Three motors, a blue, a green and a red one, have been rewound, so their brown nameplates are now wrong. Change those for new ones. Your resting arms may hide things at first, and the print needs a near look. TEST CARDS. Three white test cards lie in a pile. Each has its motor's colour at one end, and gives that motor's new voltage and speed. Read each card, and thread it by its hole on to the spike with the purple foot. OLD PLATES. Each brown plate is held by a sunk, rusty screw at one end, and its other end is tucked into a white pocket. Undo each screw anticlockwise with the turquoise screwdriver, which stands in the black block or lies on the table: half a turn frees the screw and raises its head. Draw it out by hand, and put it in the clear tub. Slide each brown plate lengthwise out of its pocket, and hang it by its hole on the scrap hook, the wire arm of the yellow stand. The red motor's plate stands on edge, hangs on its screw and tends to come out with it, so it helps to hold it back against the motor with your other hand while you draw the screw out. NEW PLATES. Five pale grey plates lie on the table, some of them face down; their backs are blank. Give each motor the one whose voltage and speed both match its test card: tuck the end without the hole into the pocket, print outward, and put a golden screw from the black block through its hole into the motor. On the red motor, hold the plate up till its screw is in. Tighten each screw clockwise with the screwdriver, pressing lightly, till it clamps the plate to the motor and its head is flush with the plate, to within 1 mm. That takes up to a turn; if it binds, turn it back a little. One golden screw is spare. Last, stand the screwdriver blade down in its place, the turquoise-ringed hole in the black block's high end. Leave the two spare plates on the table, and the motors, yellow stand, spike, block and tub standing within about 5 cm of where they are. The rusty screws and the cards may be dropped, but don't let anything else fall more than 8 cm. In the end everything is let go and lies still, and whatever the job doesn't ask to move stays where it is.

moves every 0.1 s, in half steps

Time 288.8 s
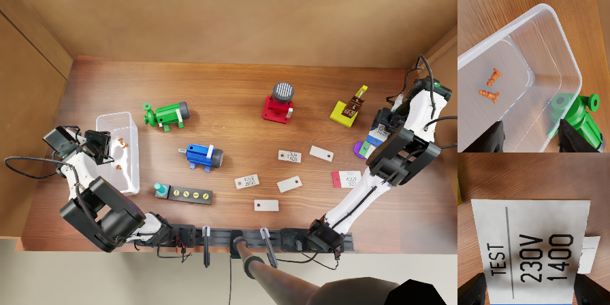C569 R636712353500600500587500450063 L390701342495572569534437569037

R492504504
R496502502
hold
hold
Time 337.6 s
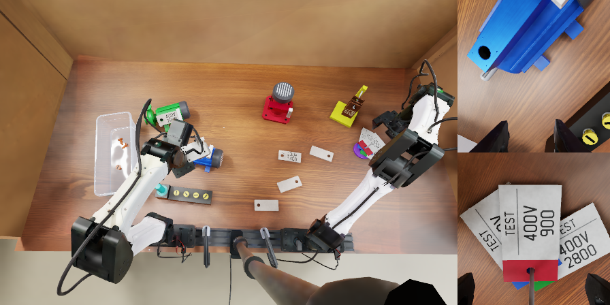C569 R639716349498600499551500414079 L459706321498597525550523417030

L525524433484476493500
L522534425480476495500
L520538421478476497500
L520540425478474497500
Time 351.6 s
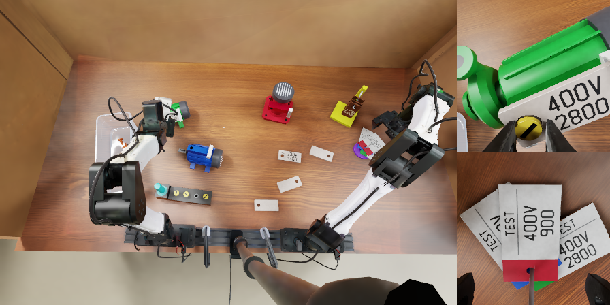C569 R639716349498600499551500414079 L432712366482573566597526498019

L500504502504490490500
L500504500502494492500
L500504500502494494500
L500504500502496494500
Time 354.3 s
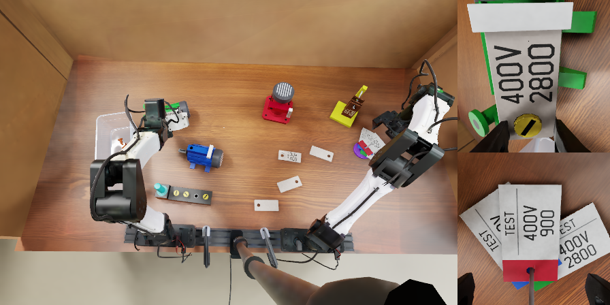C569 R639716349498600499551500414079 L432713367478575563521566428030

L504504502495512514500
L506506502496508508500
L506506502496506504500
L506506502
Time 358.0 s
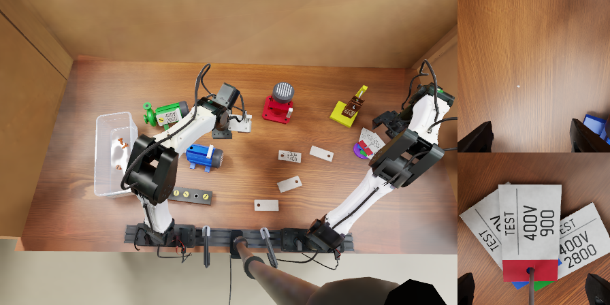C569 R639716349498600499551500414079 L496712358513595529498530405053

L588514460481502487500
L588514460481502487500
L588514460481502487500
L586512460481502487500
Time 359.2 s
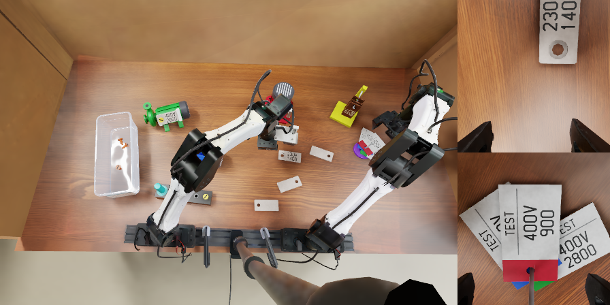C569 R639716349498600499551500414079 L539719346528596509488513402053

L584512456480504491500
L578510456480502491500
L568510461480502493500
L554510463482502493500
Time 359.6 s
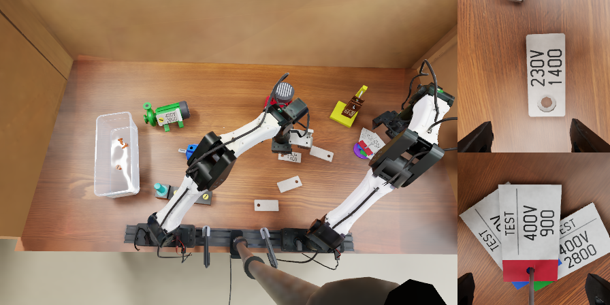C569 R639716349498600499551500414079 L551721343531595503485508401053

L533506470486500495500
L517514475488498497500
L511518479488498499500
L511524479490498498500
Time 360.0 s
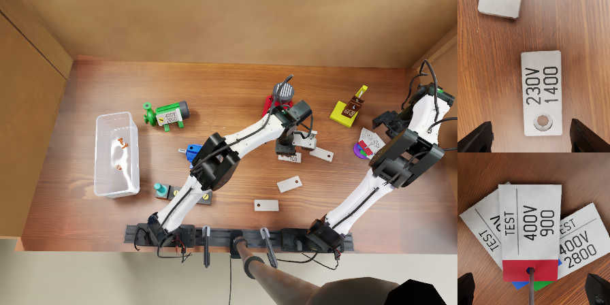C569 R639716349498600499551500414079 L555723341533594500484505401053

L511526479490498498500
L509522478490498498500
L507524476490498500500
L505528476490498502500
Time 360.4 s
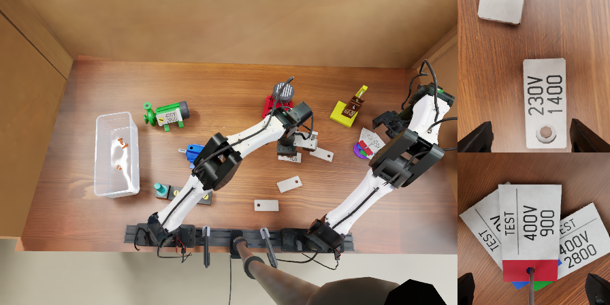C569 R639716349498600499551500414079 L557725342535594500484505401053

L503530476488500503500
L503524478490500502500
L503514480492498500500
L503504482492498498500
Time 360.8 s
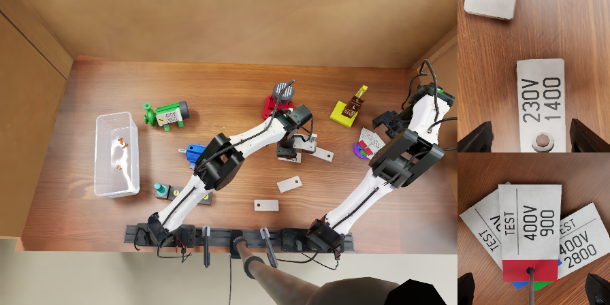C569 R639716349498600499551500414079 L557729341534594498484504401053

L503502482492498498500
L501502480492498500500
L499502480492498500500
L499502482494500500500
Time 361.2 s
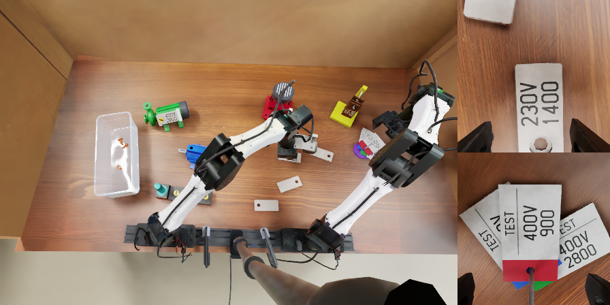C569 R639716349498600499551500414079 L557728340534594497484503401053

L497504486
L494504490
L494502494
L496498498
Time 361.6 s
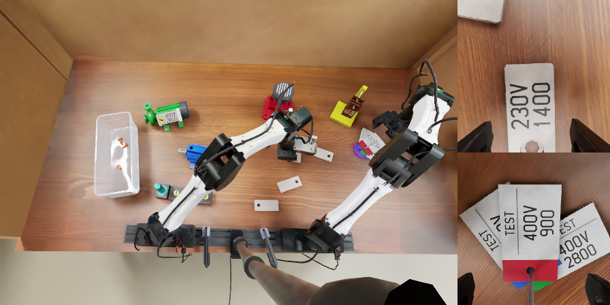C569 R639716349498600499551500414079 L557730338534594495484501401053

L498494500
L500492502
L500492502
L500492502
L500492502
L500492502
L500494502
L500494502
L500502502
L500508502
L500514502
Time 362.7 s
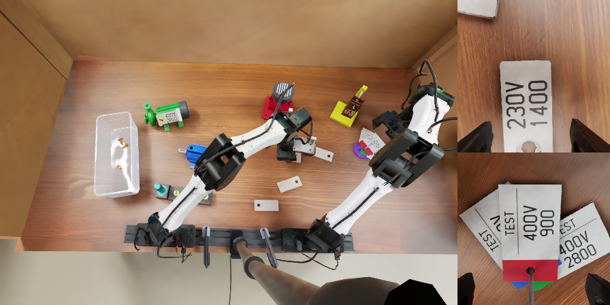C569 R639716349498600499551500414079 L556731338533594495484500401053

L502510504
L502510504
L502514502500498498500
L502518502
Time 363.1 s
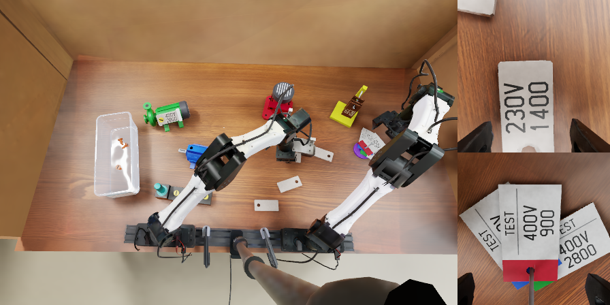C569 R639716349498600499551500414079 L556733338533594495484500401053

L502518502
L502512502
L502508504
L502508502
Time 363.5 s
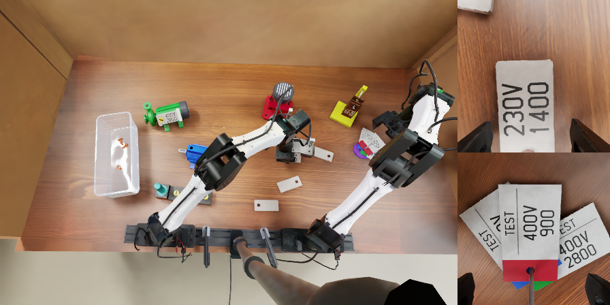C569 R639716349498600499551500414079 L556733338533594495484501401053

L502508502
L502508504500500500493
L502508502498500500493
L500508502498500500486
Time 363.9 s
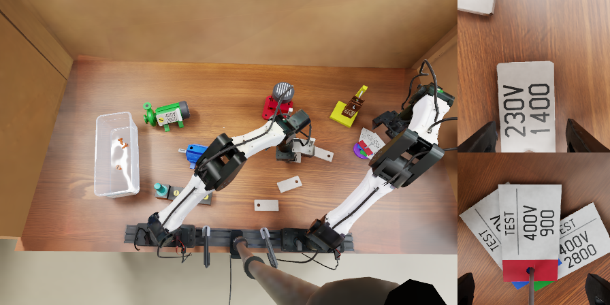C569 R639716349498600499551500414079 L557733338534594495484501401045

L500506502500500500486
L500508502500500502486
L498508502500500502486
L498508504500500502486
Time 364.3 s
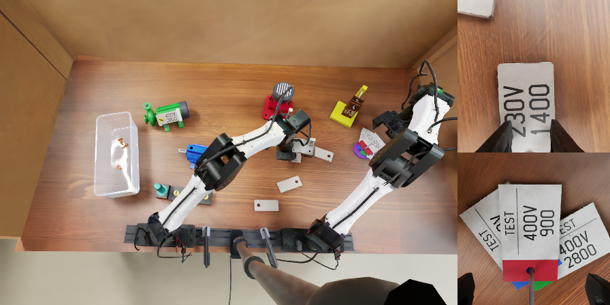C569 R639716349498600499551500414079 L557733338535594495484500401022

L500508502500500502486
L500508502500500502488
L500508502500500502491
L498506502500500502494
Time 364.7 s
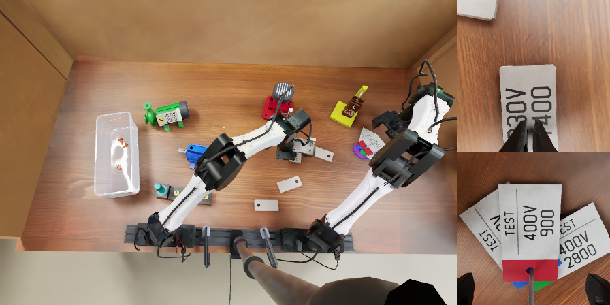C569 R639716349498600499551500414079 L557733338535594495484501401002

L496506500
L496506498
L496506498
L496506498
L496506500
L496506498
L496506500
L496506500
L496506498
L496506498
L496506498
L496506498
L498506498
L498506496
L498506498
L498504498
L498504498
L498504498500500502540
L498504498500500502540
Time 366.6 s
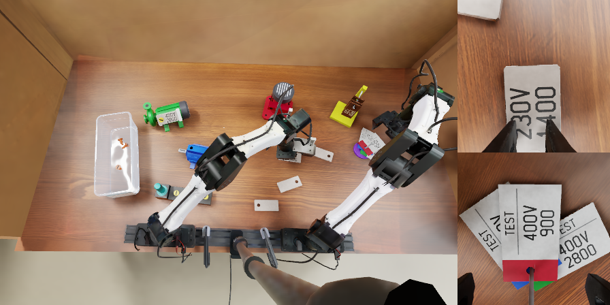C569 R639716349498600499551500414079 L558733339535594496484502401019

L498504498498500500536
L498506494496500500517
L498506494496500500508
L502496496
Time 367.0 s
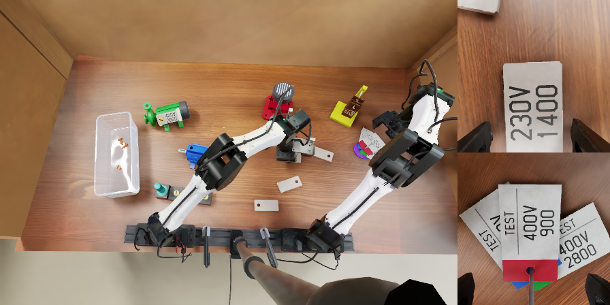C569 R639716349498600499551500414079 L557734339534594496485501401054

L502496496
L502496496
L500484496
L500474498
L500464498
L504452504
L508452506504500494500
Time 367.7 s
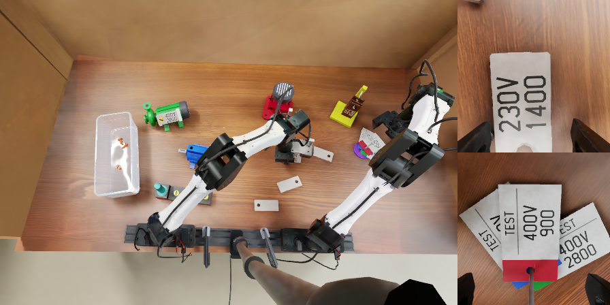C569 R639716349498600499551500414079 L555734337531595493485498401055

L515454511506500492500
L519454513508500490500
L519454513508500490500
L519454513508500490500
L519454513508500490500
L517454513508500490500
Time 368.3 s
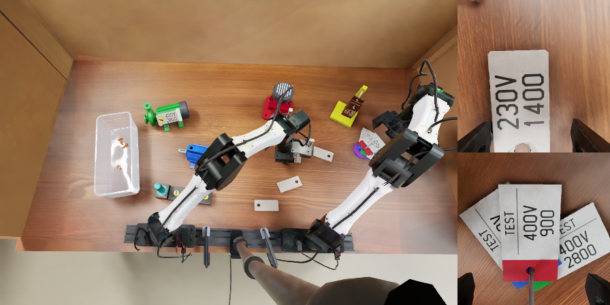C569 R639716349498600499551500414079 L555734337530595493485497401055

L517458513506500492500
L512462509506500492500
L510468508506500492500
L506480504
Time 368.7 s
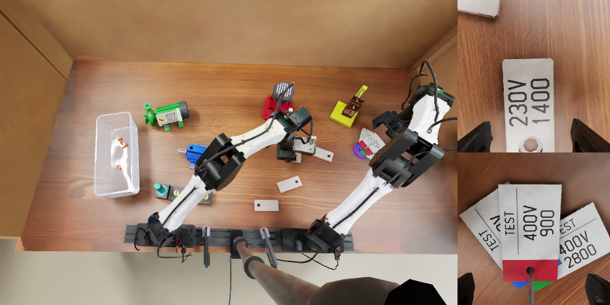C569 R639716349498600499551500414079 L556730339533594495485500401055

L502490500
hold
L498506496
L496506496
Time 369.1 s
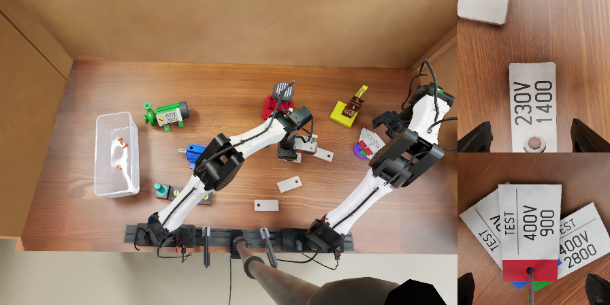C569 R639716349498600499551500414079 L557728339534594496485501401055

L496506496
L498504496
hold
hold
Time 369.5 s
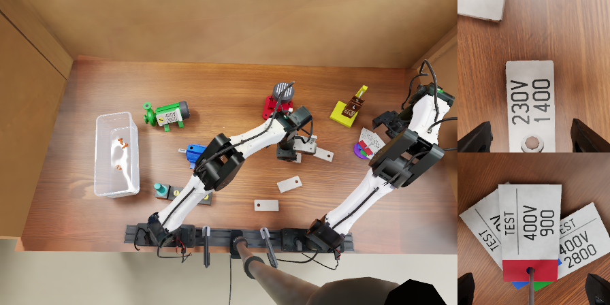C569 R639716349498600499551500414079 L557729339534594495485501401055

hold
L500508500
L502516498
L500514498
L500516496
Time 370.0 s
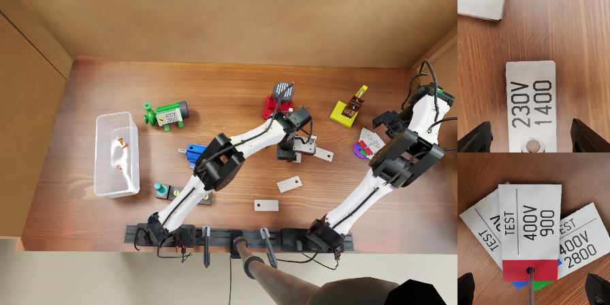C569 R639716349498600499551500414079 L557730339534594496485501401055

L500518498
L500520496
L500524496
L500528494
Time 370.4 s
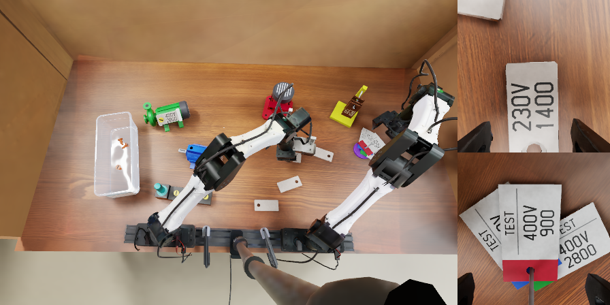C569 R639716349498600499551500414079 L557731339535594497485502401055

L500528496
L498526494
L498524494
L498524492496500504500
L498524492496500504500
L498524494496500504493
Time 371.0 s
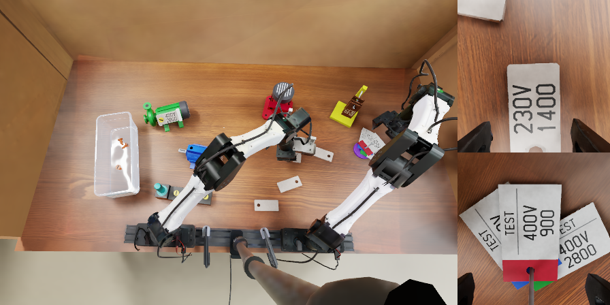C569 R639716349498600499551500414079 L557731339535593497485502401053

L498522494496500504493
L498522494496500504486
L498518494496500504486
L500510496498500502486
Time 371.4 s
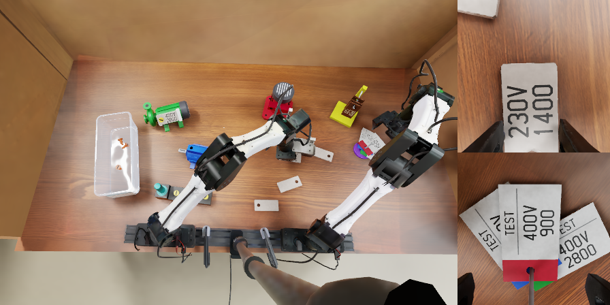C569 R639716349498600499551500414079 L557733338535594496485501401037

L500508500500500502486
L498508502500500502486
L496508504500500502486
L496508504502500502487
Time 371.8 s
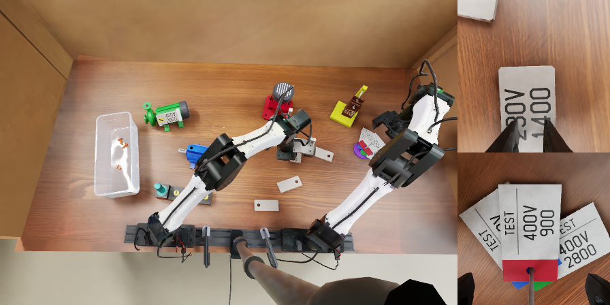C569 R639716349498600499551500414079 L558733338535594495485500401016

L496508502502500502490
L494508502500500504493
L494508502500500502495
L496506502
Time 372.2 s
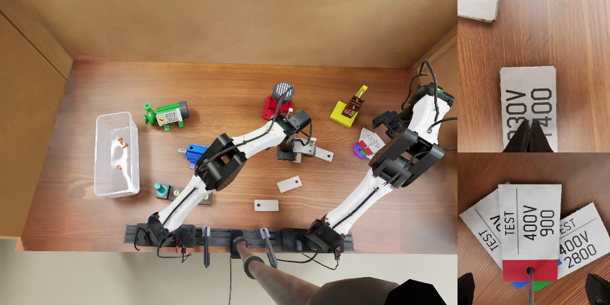C569 R639716349498600499551500414079 L558733338535594495485501401000

L496506500
L496506500
L496506500
L496506500
L496506500
L496506498
L498506498
L498506498
L498506498
L498506498
L498506498
L498506498
L498506498
L498506498
L498506498
L498506498500500502540
L498504498500500502540
L496506498500500502539
L494506492496500504517
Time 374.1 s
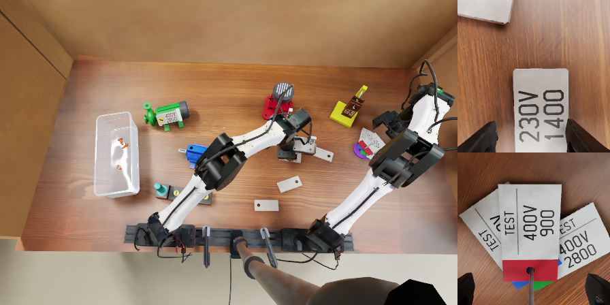C569 R639716349498600499551500414079 L558733340536593498486504401051

L493506488496502504508
L493506486496502504500
L493506486496502504500
L493506486496502504500
L493496488
L493484488
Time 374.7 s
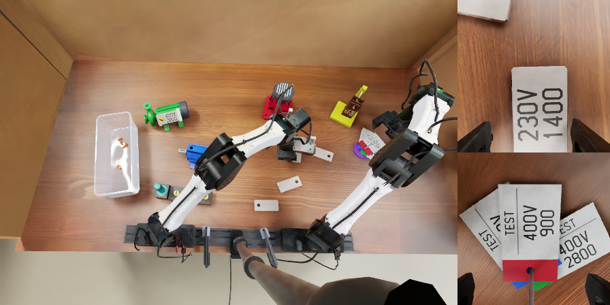C569 R639716349498600499551500414079 L557734339534594496485501401054

L496474492
L508452504
L512452505504500494500
L518454509506500492500
